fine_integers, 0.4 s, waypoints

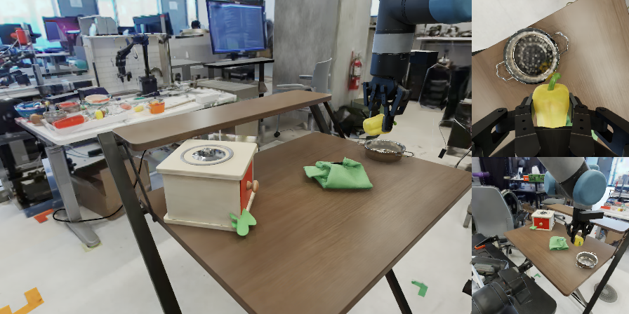R 626 -154 112, 0 0 -100, -87 50 0, 38. Camera 354 556 322, 69 -61 -39, -68 -73 -4
62624,-15365,11151,-15745,27185,-33,3846

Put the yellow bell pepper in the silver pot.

64033,-20447,10736,-15739,27221,5,0
